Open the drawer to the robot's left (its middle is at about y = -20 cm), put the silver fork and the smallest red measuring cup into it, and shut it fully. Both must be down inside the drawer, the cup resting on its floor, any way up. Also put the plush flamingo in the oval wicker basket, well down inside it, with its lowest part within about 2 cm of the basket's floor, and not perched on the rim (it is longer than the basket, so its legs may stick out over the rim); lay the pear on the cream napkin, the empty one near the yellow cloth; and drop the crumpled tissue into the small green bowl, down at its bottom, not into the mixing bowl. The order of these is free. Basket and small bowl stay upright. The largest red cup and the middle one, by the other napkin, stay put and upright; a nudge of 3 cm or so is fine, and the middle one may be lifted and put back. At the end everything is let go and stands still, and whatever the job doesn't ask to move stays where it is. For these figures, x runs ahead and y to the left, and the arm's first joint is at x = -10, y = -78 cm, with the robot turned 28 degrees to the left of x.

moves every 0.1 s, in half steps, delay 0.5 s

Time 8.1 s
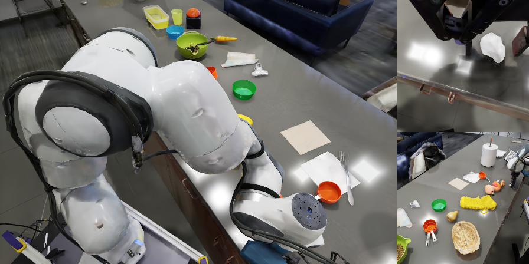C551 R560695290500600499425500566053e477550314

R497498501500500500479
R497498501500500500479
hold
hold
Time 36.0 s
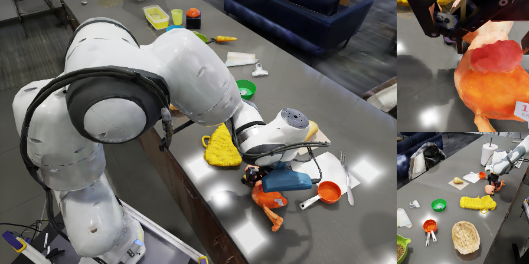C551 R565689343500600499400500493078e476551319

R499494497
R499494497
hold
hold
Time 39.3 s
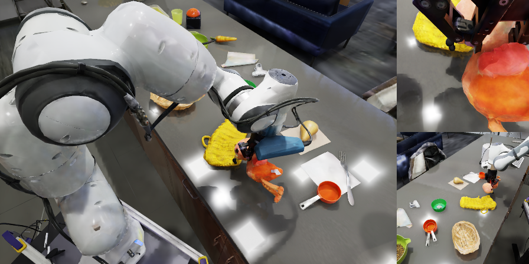C551 R553671362499600497403498475036e463546315

R398472629490450488490
R403472633492450486490
R406476636492450486490
R407480638492452486490
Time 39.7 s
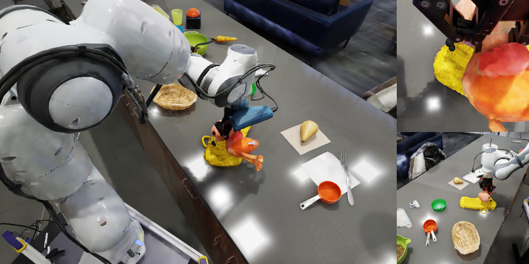C551 R535669384502600492411498454035e458545317

R407484643490452486490
R408486647492454486490
R409486650492456486490
R410486652494460487490
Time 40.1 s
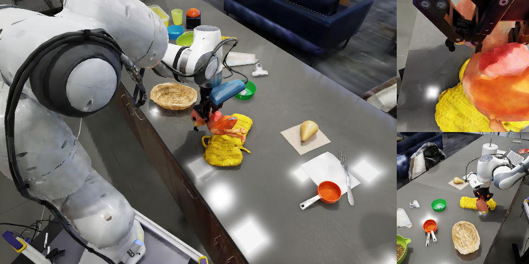C551 R517666404507599490425499433035e455545321

R411486655494462487490
R415492650496468488490
R421498646498472489490
R447516615498478489490
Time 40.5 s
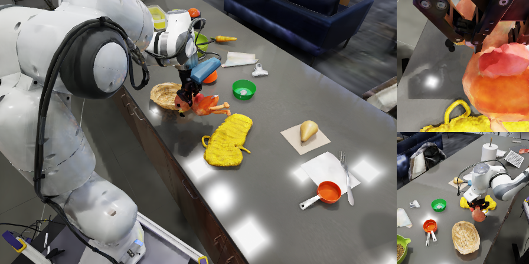C551 R500664424514598489444499417035e455548329

R473528586500482489490
R495526554499488491490
R508514531501492492490
R510500521501494492490
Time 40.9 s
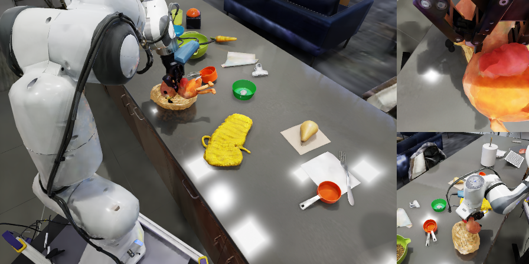C551 R484662444519598490460499408035e455552340

R507490515503496492490
R506488513503496492490
R505488510501496492490
R504492508500496494490
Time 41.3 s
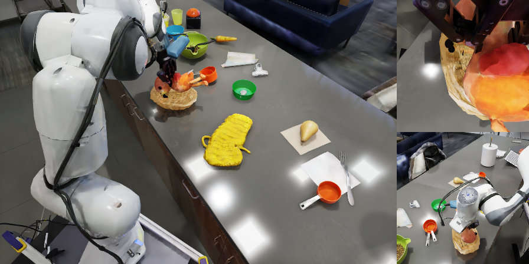C551 R478666455521597491467498406035e456558349

R501496504
hold
hold
R503502499
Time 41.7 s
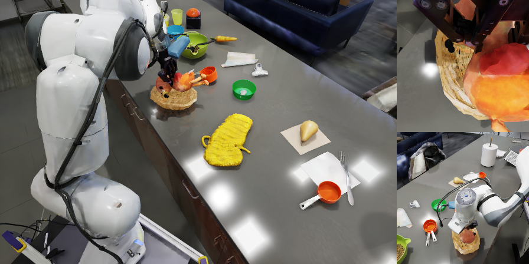C551 R479667456522597491468499405034e457559351

hold
hold
hold
hold
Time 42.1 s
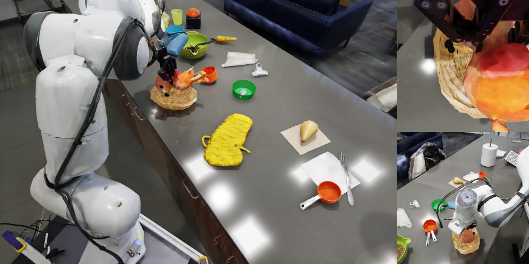C551 R479666457524597492470500405034e456559351

hold
R501526496500492500490
R505554491500482500490
R505580491502482501490
R502598494504486501490
R501588496503490503490
R498572499503494503490
R497542501506496502490
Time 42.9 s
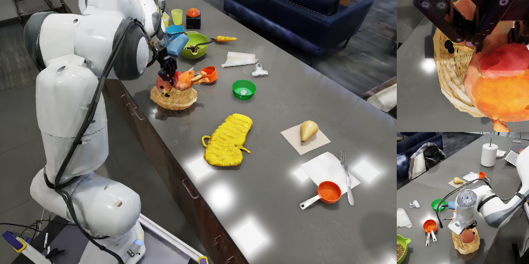C551 R479667457525596491470499405034e456559351

R497520503506496500490
R497504503506496500490
R497500501506498500490
R497500501506498502490
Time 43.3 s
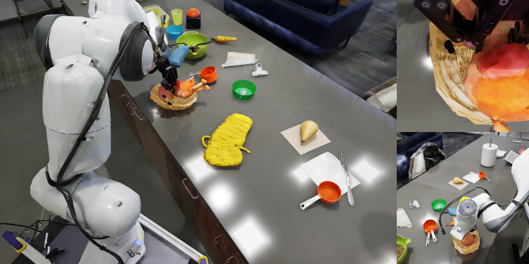C551 R480679456526596491475498403034e458562354

R497500501506498502490
R498502499506498502490
R499500496
R500498494
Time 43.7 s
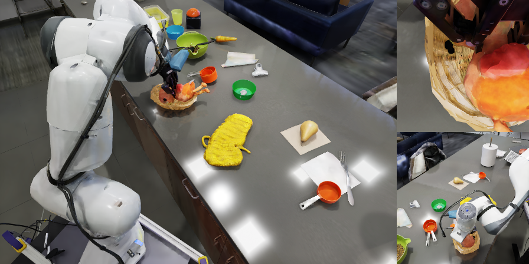C551 R480683456526596491476497403034e458564356

R501496492
R500496494
R500498494
hold
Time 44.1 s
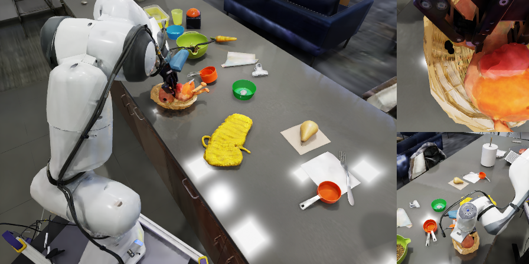C551 R479683457525596493476499403034e458564356

hold
hold
hold
hold
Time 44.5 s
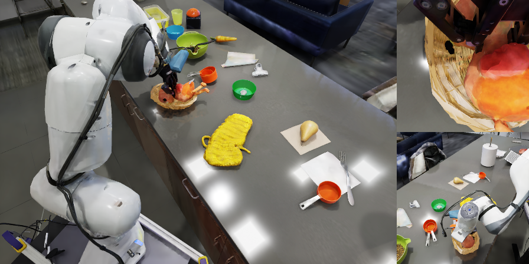C551 R479683456525597494477500403033e458563355

hold
R497500503500500500539
R497500503500500500539
R499500504500500500539
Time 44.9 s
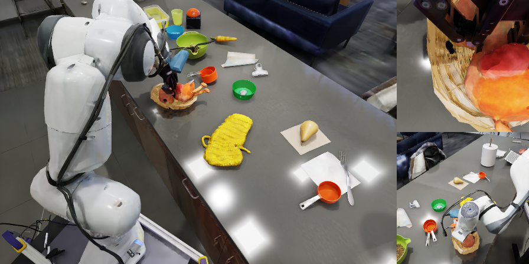C551 R480683456525597494477500403033e458562355

R499500502500500500531
R499500502500500500522
R501500503500500500513
hold
hold
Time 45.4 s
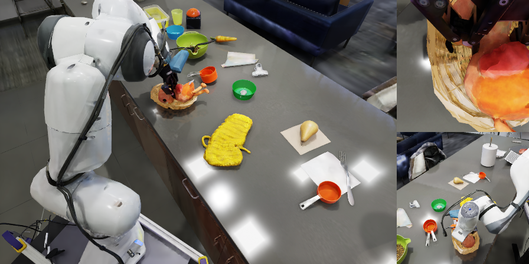C551 R480683456525597494477500403046e458562355

hold
hold
hold
hold
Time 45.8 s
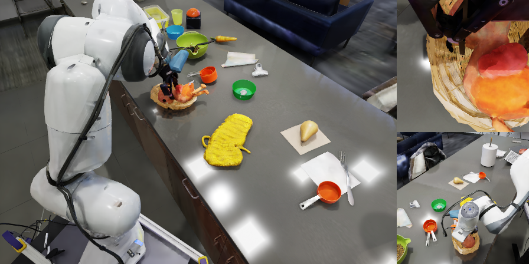C551 R479683456525597494477500403072e458562355

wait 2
R493474502
R486444503
R466404505506504500500
R449372499511510500500
R409388486522520499500
R375420474532528499500
R341480457542534496500
R320528449549536494500
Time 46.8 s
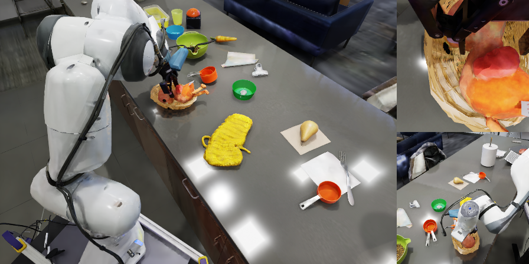C551 R478678458526597496477502403072e457561353

R329554444551536489500
R375550450539528491500
R389544455539528491500
R428526469530522494500
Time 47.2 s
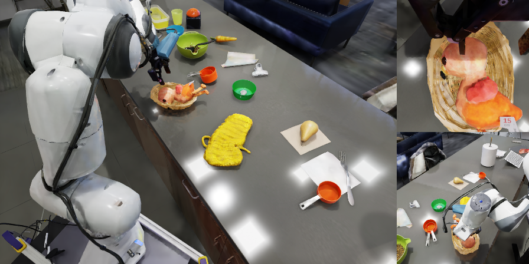C551 R467664461526596507469515406072e452556347

R426534475536526490500
R439532482531522490500
R420552481538528484500
R433550484531524486500
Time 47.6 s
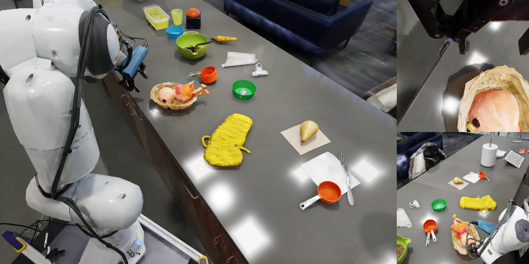C551 R441670456533591524457537417072e445552341

R427586484538530478500
R423616489544536472500
R435646498545536470500
R443670505541532470500
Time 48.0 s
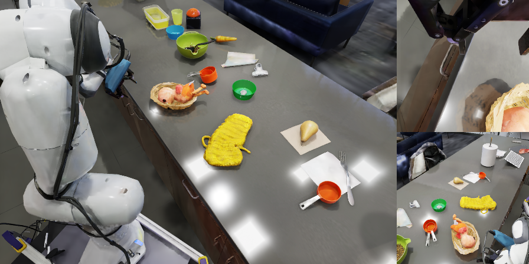C551 R429675453540585535451552430072e440553342

R469652516530524477500
R494626523521518482500
R507574528515512488500
R511532528512508491500
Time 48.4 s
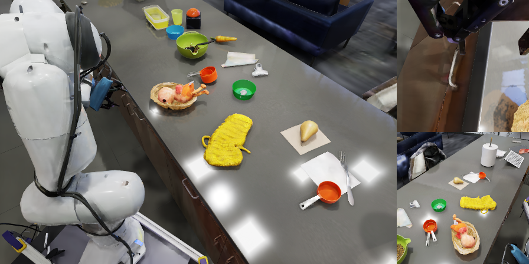C551 R417686449553573543448568448072e432558349

R509504522509504493500
R505492515507502492500
R504492508505500491500
R505494504505500493500
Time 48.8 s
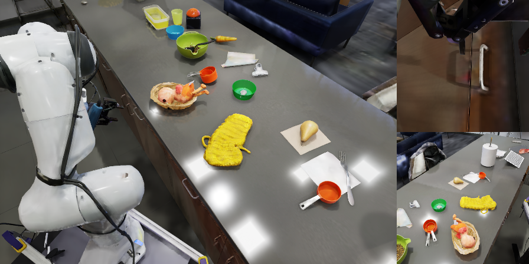C551 R410708447565562545450579463072e421573363

R504498501504500495500
hold
hold
hold
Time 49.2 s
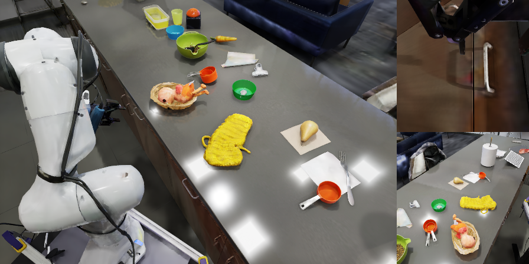C551 R411710450566560544450580466072e419578366

hold
hold
hold
hold
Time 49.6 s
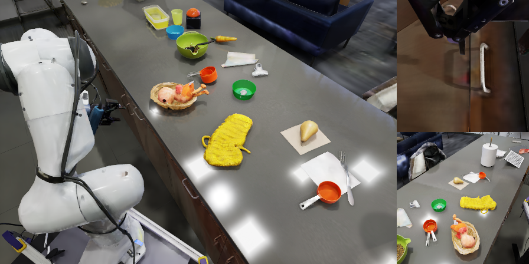C551 R412710450568558546452582468072e418578365

hold
R513516511498500499468
R530530524498500499468
R546546536498500499470
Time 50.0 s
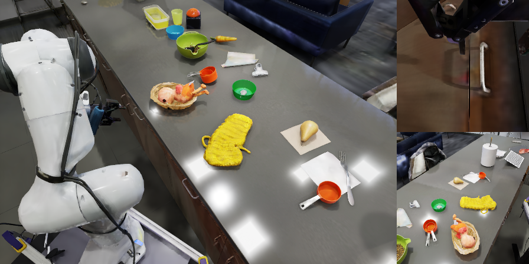C551 R412710450568557546452582468072e418578366

R558560545499500502480
R558566547499500504490
R552566544498500506500
R540556536497498508500
R530546530497498508500
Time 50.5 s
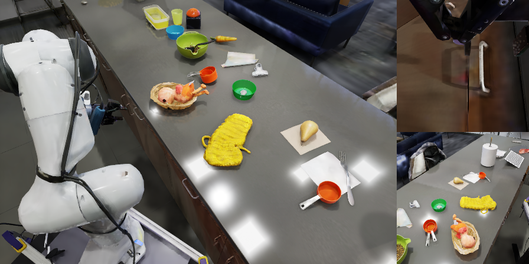C551 R414711452569556546453583469055e418580367

R514530520497498508500
R502520511497500508500
R495512507497498508500
R492510504497498508500
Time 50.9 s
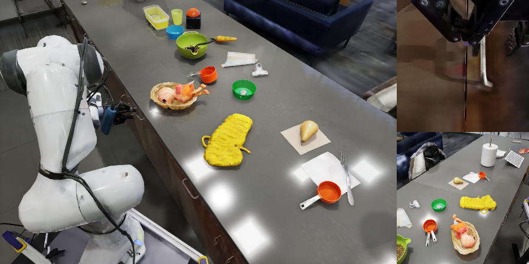C551 R423718457570555546455584469040e419585371

R493510502497498508500
R494510500497498508500
R498508499
R502506501
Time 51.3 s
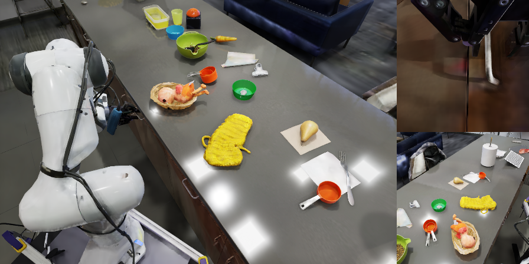C551 R427722460570555546455584469040e421588373

hold
hold
hold
R497498497
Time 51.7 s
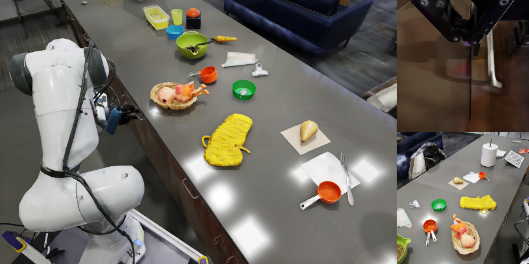C551 R426722461569556546453583468040e421589373

R497498497
R497498497
hold
hold
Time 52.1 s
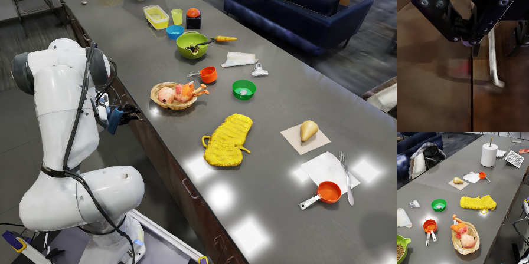C551 R426723461568558546452582468040e422589373

hold
R503498497
R503498497499500497460
R503498499499500497460
R503496499499500497462
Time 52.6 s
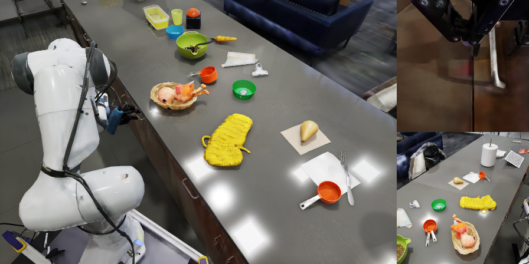C551 R426723461567558546452581468040e422589373

R503496499501502498472
R503496499501502498482
R501500498500502500491
R501500498500502500492
R501500498500502500492
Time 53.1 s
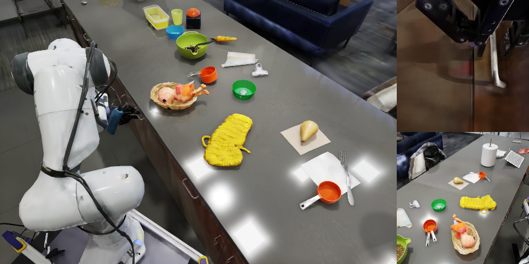C551 R426723461567558546452581467023e422589373

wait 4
R481500487
R462500476
R433500456
R407500439
R382500421
R365500410
R358500405
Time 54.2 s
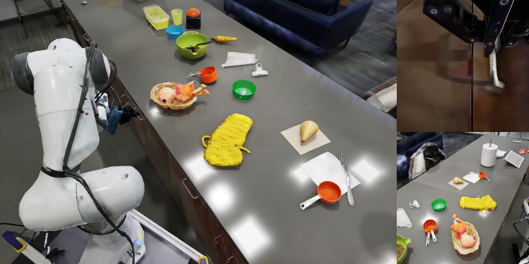C551 R426723461568558546452582467009e421589373

R358500405
R363500409
R370500412
R387500425
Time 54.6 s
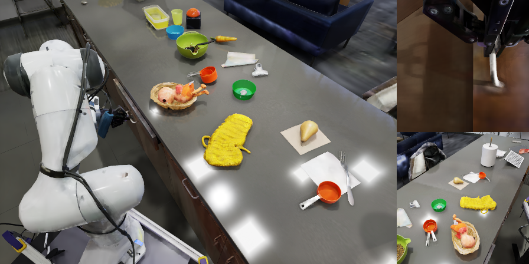C551 R415723453569558545452582468009e417588372

R401500434
R425500449
R443500462
R470500478
